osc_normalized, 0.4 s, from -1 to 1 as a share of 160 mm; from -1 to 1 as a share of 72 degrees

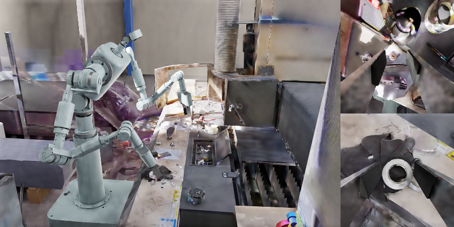R 359 -449 40, 39 22 -89, 53 -85 2, 63. L 479 302 84, 18 11 -98, 54 -84 0, 40. Camera 573 -1774 844, -10 93 -34, 99 11 0

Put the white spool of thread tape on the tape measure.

[0.000, -0.004, 0.075, 0.000, 0.004, -0.001, -0.02, 0.000, 0.000, 0.000, 0.000, 0.000, 0.000, 0.11]
